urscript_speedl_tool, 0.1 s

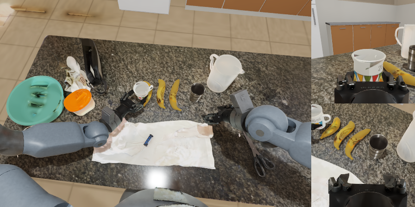R 226 712 284, -21 87 45, 90 -1 44, 79. L -67 797 419, 58 26 77, 80 0 -60, 64. Camera 886, 0 91 41, 100 0 0

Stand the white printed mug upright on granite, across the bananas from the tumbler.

speedl(in_tool([-0.221, 0.166, -0.058, 0.00, 0.00, 0.00]), a=5) # right
rq_move(71) # right
speedl(in_tool([-0.033, -0.267, 0.037, 0.95, -0.03, -0.20]), a=5) # left
rq_move(199) # left
